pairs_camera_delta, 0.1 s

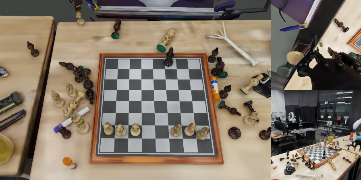R -210 -301 820, 1 46 89, 50 77 -40, 42. Camera 693, -1 -45 -89

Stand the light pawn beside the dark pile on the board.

position x=+0 y=+12 z=+24 rotation rx=+0.1 ry=-0.1 rz=+0.1
